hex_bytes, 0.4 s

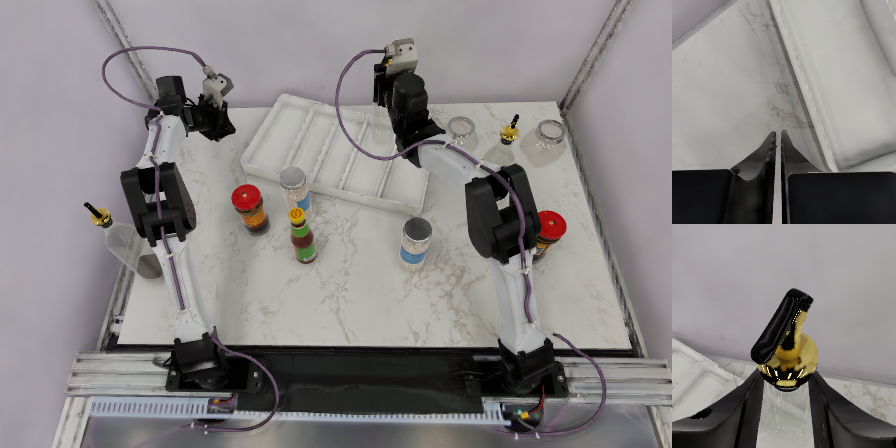R 79 714 801, -15 0 99, 99 0 15, 29. L -320 858 789, 53 58 62, 76 -1 -65, 0. Camera 949, -5 87 50, 100 5 0

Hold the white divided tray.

83180179881780D7FF58F66F7F294B803805804FFF
